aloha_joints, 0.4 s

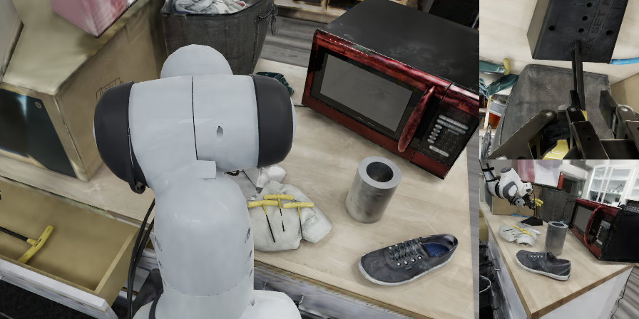R joints 24 9 0 -146 -2 204 0, 573 262 139, 68 31 -66, -42 91 0, 27. Camera -151 -93 854, 62 22 -76, 33 -94 -1
[0.426, 0.165, -0.008, -2.541, -0.032, 3.563, 0.005, 0.31]

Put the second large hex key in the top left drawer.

[0.420, 0.274, -0.007, -2.449, -0.038, 3.600, 0.008, 0.31]
